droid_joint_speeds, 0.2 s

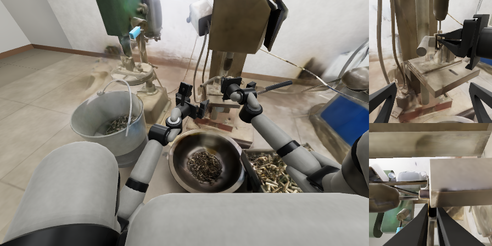R joints -13 29 -22 -109 119 -16 11, 673 -130 542, 98 21 -3, -3 0 -100, 10. L joints 11 17 -18 -129 9 20 -17, 564 -5 516, 77 -64 1, -64 -77 1, 89. Torso joints 149. Base. Camera 65 60 876, 70 -1 -72, 0 -100 1

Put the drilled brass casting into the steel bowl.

[0.03, 0.03, -0.04, -0.18, 0.00, -0.12, 0.06, 1.00, 0.00, 0.00, 0.00, 0.00, 0.00, 0.00, 0.00, 0.01, 0.000, 0.000, 0.000, 0.00]
